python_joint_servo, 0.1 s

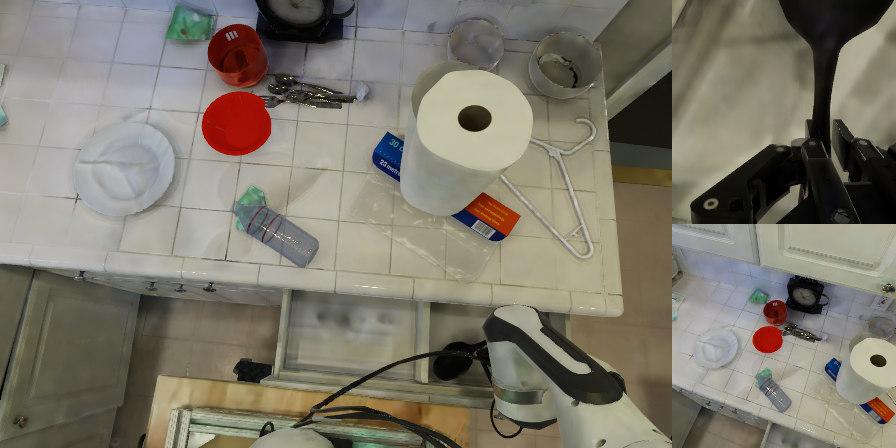R joints -87 47 24 -132 5 176 -16, 275 -385 -124, 25 14 -96, 79 54 28, 16. Camera 227 -34 860, 26 3 -97, 10 -100 0
arm.servo_j([-1.516, 0.829, 0.411, -2.309, 0.079, 3.071, -0.287])
arm.gripper.move(0.016)

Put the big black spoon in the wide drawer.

arm.servo_j([-1.490, 0.911, 0.392, -2.276, 0.047, 3.166, -0.327])
arm.gripper.move(0.000)
